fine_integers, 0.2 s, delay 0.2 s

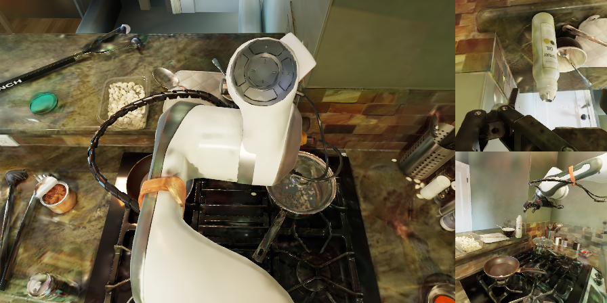R 686 -35 412, 66 -4 -75, 7 100 1, 87. Camera 230 0 875, 54 4 -84, 6 -100 -1
68634,-3500,41185,849,24153,-244,8712

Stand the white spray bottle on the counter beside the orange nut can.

70676,-3892,40764,679,24085,-285,8734
